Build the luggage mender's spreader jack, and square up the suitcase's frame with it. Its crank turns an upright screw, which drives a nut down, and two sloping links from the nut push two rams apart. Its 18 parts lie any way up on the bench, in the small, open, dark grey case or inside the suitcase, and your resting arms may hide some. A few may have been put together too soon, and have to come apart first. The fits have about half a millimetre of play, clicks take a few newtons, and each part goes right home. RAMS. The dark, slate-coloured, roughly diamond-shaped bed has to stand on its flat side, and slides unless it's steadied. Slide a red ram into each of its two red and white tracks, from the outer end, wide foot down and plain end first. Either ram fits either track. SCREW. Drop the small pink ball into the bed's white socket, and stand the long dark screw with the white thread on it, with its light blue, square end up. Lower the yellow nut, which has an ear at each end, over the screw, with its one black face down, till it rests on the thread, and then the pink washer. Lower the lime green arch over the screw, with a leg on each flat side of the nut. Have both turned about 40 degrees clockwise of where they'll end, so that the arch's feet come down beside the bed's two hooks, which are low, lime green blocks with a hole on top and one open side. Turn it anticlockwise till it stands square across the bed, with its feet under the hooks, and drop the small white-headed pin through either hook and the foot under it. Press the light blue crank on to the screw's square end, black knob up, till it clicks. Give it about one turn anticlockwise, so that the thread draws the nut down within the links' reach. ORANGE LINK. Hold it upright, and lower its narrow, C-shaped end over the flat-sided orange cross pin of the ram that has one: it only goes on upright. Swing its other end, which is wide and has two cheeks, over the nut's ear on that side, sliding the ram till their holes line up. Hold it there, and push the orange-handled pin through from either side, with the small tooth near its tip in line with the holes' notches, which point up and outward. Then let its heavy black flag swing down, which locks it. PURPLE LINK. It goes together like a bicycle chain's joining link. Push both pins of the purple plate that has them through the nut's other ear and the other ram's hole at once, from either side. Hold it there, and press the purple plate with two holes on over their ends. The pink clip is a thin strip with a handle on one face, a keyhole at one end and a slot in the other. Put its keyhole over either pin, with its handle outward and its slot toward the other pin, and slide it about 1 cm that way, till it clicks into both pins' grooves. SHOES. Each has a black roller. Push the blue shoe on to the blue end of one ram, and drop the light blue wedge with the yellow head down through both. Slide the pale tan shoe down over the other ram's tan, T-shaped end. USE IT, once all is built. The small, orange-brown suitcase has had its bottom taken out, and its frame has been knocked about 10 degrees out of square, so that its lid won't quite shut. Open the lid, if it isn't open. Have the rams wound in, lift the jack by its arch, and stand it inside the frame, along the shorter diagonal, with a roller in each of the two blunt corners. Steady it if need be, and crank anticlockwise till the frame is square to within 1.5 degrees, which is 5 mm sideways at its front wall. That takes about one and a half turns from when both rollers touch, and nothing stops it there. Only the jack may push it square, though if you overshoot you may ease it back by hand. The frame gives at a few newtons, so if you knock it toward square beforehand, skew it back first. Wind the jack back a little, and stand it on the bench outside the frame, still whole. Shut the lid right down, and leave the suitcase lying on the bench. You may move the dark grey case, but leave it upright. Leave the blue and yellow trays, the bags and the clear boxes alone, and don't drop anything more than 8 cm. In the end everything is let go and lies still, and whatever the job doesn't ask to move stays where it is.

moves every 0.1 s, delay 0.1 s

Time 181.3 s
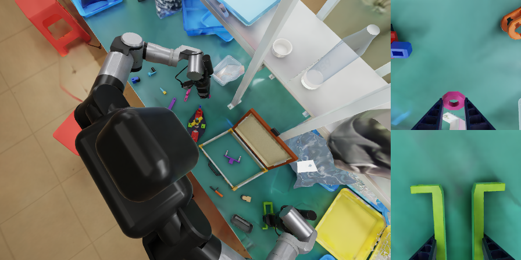C576 R596756194502598480400501495046e549650177 L519737353521597490516506598024e438652365

L496458443498511499490e499490504
L489459446500511500490e499489504
L483461451501511500490e499489503
L479464457503511499490e498489503
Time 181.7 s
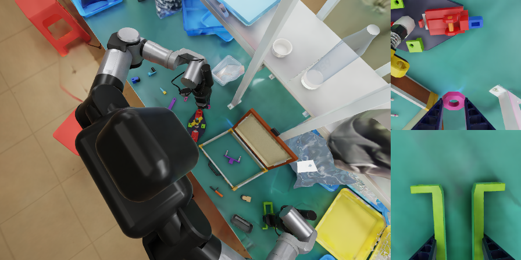C576 R596756194502598480400501495046e549650177 L514721331519597486530507595024e437647366

L476468464504509499490e498490503
L477474471504509499490e498492502
L480480479504507498490e498493502
L484486486503505499490e498495501
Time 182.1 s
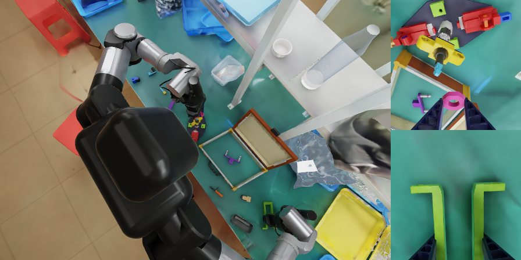C576 R596756194502598480400501495046e549650177 L505710320519598490540502591024e437644367

L490491492502504499490e499497501
L496496497e500499500
hold
hold
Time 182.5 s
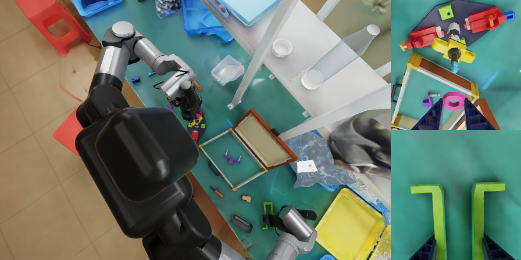C576 R596756194502598480400501495046e549650177 L502707318520598491544500590024e436644368

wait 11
L501508500e500508498
L501522500e497522495
L499526499e496525493
L497515498e497513496
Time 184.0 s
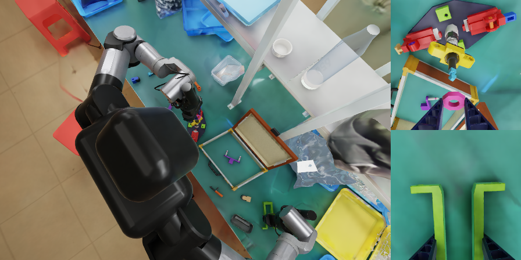C576 R596756194502598480400501495046e549650177 L503714318520598491544499590024e435648367

L499504499
hold
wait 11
L498503502500500502490
L497506503500500503490
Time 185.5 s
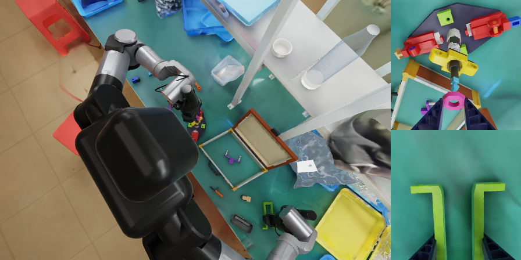C576 R596756194502598480400501495046e549650177 L502715318519598491543500590024e435650366

L497508503
L498508501
L499509500
L499509499
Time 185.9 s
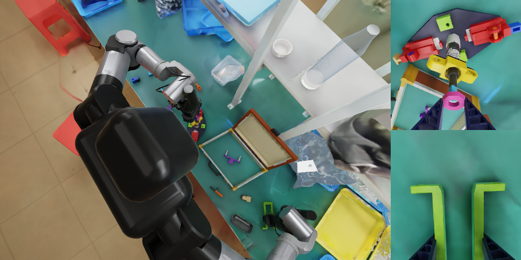C576 R596756194502598480400501495046e549650177 L502718318517598491543500590024e435651366

L498509499
L498509500
L499508500
L499507500
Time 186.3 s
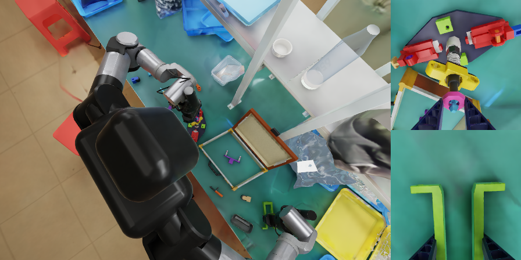C576 R596756194502598480400501495046e549650177 L502722318517598491543500590024e434653365

L499506499
L499506500
L499506500
L498506500
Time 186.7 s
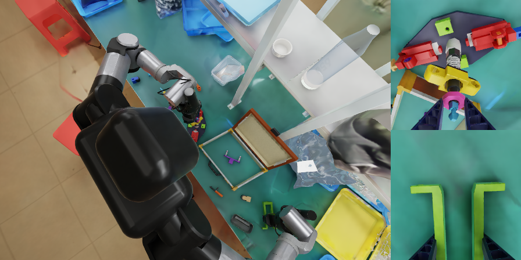C576 R596756194502598480400501495046e549650177 L502724318517598491543500590024e434654365

L498504499
L499502500
hold
hold
